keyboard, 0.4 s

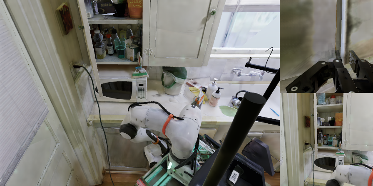R 184 1321 814, 24 64 73, 0 75 -66, 21. Camera 940, 0 62 78, 100 0 0

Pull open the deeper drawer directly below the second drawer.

> f10 w4
